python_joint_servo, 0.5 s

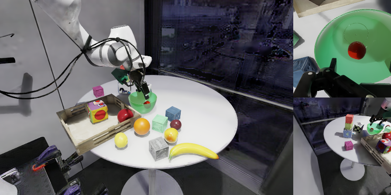R joints 14 20 -11 -120 -6 156 29, 650 30 91, 27 -9 -96, 31 95 0, 87. Camera 178 -490 459, 60 64 -48, 72 -69 -1
arm.servo_j([0.251, 0.354, -0.191, -2.102, -0.111, 2.720, 0.509])
arm.gripper.move(0.087)

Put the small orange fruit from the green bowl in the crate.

arm.servo_j([0.267, 0.362, -0.203, -2.119, -0.117, 2.748, 0.557])
